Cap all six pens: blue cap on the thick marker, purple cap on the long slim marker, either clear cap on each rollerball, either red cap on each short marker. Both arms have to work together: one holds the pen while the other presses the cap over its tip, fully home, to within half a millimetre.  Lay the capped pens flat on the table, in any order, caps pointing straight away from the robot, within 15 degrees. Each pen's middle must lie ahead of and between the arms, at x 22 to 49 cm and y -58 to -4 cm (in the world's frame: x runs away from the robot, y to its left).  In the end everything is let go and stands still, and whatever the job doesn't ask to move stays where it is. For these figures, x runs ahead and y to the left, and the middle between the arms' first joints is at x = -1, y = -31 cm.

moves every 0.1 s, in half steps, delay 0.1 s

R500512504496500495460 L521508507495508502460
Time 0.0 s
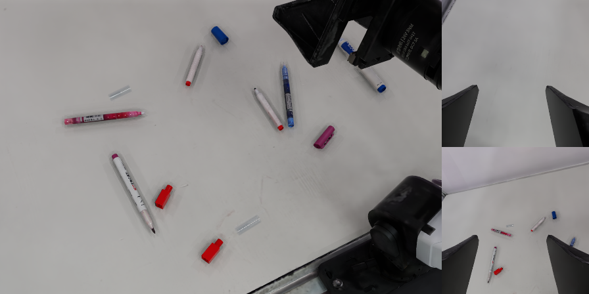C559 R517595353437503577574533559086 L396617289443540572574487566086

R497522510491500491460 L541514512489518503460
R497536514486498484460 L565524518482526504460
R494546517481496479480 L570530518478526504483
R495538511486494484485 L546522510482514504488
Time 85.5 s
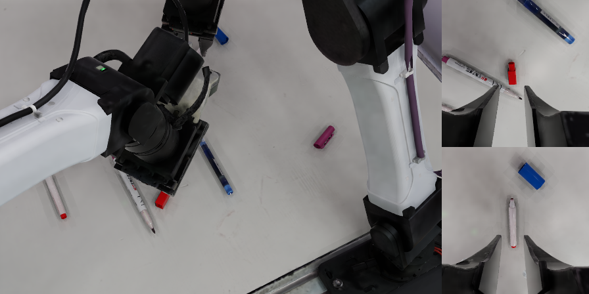C559 R486666399505592538597503478028 L480662339512594532589504454031

L496504498
hold
hold
hold
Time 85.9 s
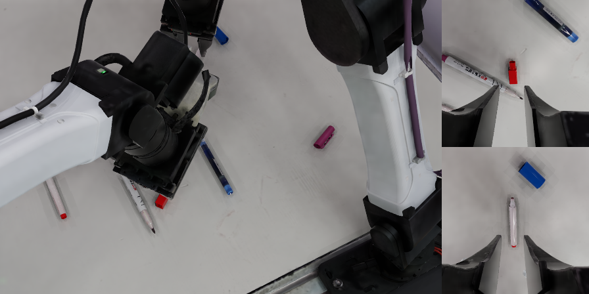C559 R486666399506592538597503478028 L480663338511594531589505454031

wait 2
R500516500499498502500 L500514500501496498500
R498530499 L501526498501492498500
R498534499499496502500 L501528498500492500500
R502544496 L504526502503492499500
R503546495 L504524506503494499500
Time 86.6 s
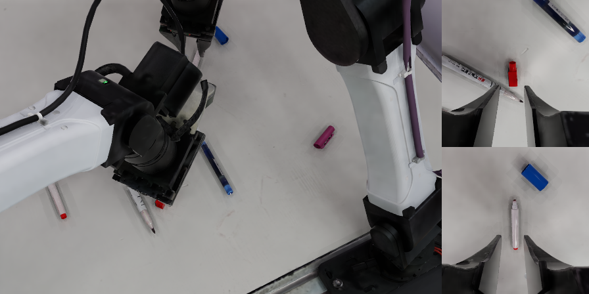C559 R485668400505592539597504478028 L479667337510595531589505456031

R503542495 L503524504
R502532496 L504516505
R502530496 L504514505
R502530496 L504514505
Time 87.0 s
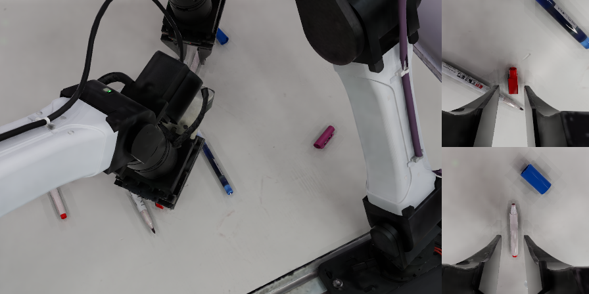C559 R485672400505592539597504478028 L479670338510594531590505457031

R503532495 L504514502
R504532493 L502516501
R504532493 L502516501
R504526493 L504510502
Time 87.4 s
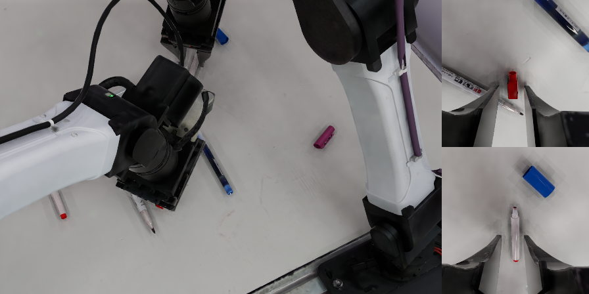C559 R485674400505592539597504478028 L479672338510594532590505457031

R504522493 L504508502
R505518491 L502508501
R506518492 L501508498
R505516491 L501508498
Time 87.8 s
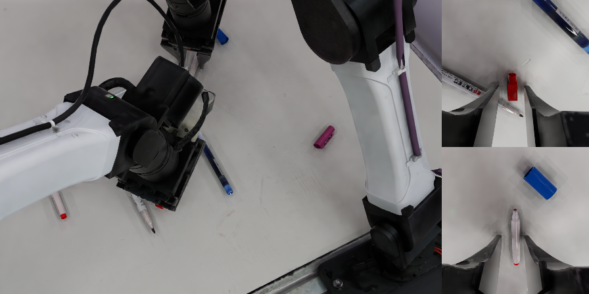C559 R485675400505592539597504478028 L479672338510594532590505457031

R502508496 L501508498
R502508496 L501508498
R502508496 L499508497
R502508496 L499508497
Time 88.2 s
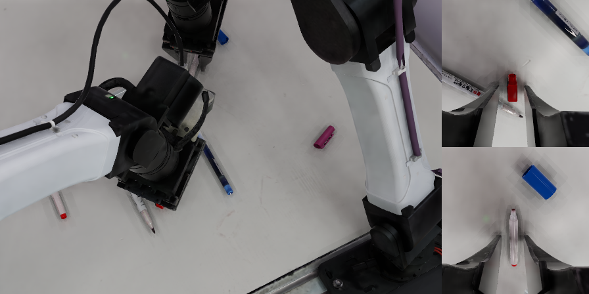C559 R485676399505592539598504479028 L479672338510594533590505458031

R502508496 L499506497
R502508496 L499506497
R502508496 L499506497
R502508496 L499506497
R502508496 L499506497
R502508496 L499506497
R500502500500500500472 L499504497500500500469
R501498503502502501472 L498500499500500500469
R501498503501502503482 L496500500499500502480
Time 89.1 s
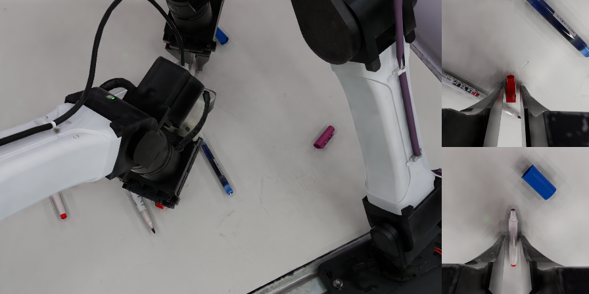C559 R486676399505592539598503480013 L480672338511594533591504458016

R499498502501502503492 L492500498498500504489
R499498502501502503492 L492498498499500502489
R499498502501502503492 L492498498499500502489
R499496502 L492498498
R499496502 L492498498
R499476502 L492474498
R499454502 L492450498
R499436502500498504492 L492434498501506503490
R499418502499492506492 L491416500504510505490
R495408502497482514492 L495406509515522506490
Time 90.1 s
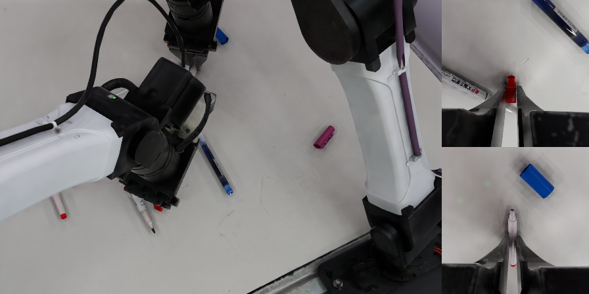C559 R486675399505592538598502480008 L479672337509595531590505458012

R493406501496472521492 L499400515524534506490
R492408494494464524492 L497396519531544505490
R494414490493460526492 L494394524534550504490
R492422480491456527492 L486402527536552505490
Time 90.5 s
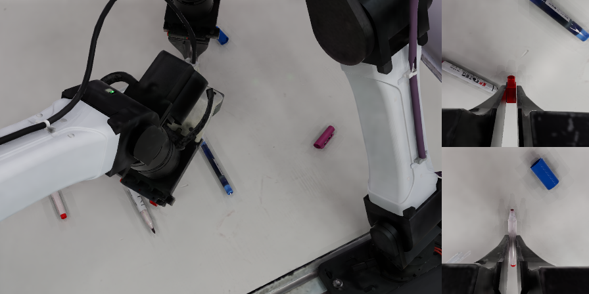C559 R484668397495594534599509491008 L479667337509593535584511447012

R490430468491454527492 L479412532537554506490
R489438456491452527492 L475420539537554508490
R490444445489452526492 L472422546537556506490
R487448442490452528492 L466420557538554504490
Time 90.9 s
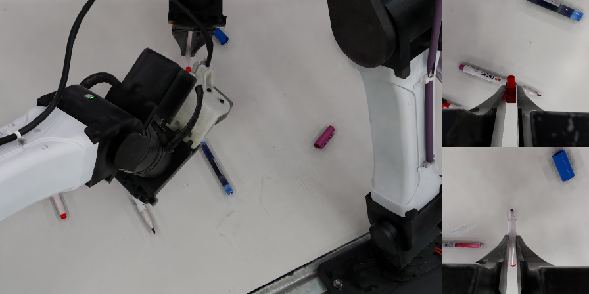C559 R482662392478594526598520509008 L477661338514590541569521431012

R486448441490452528492 L464420558539556502490
R486450436491452531492 L465420559539558502490
R481450436491452531492 L469420560540560500490
R482452434492452532492 L472422560540560500490
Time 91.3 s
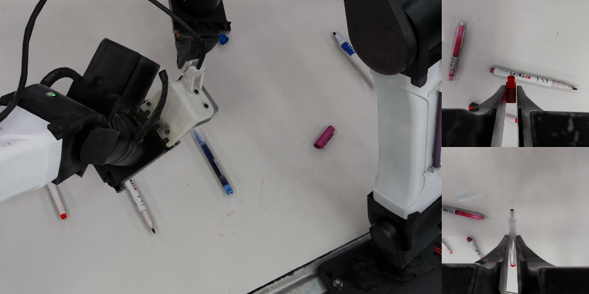C559 R481659383465593514591531527008 L470659344518586547552533421012

R478454434492452534492 L472424560540560500490
R478456433492452534492 L474424559542560501490
R476456434492452534492 L478422556542562501490
R475456435491450536492 L481422553542562501490
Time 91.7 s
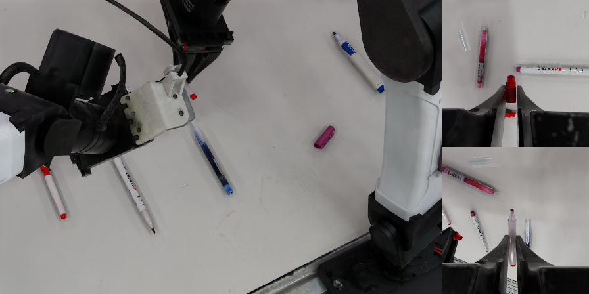C559 R480657373454589500581543541008 L463658350526582551531542415012

R474456433491450536492 L488420550542564501490
R473456430491448536492 L493422544543564500490
R478458425489448535492 L499424538543564500490
R479456426489448535492 L508426529542562501490
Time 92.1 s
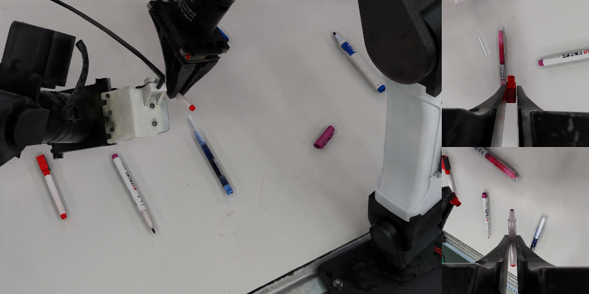C559 R477655365445582485565554553008 L458656355536578552509552415012

R484458426487448534492 L514426525544562502490
R487464442488460528492 L519426519537550499490
R488466444487462525492 L522428514535546498490
R488470449485466524492 L523428512533542497490
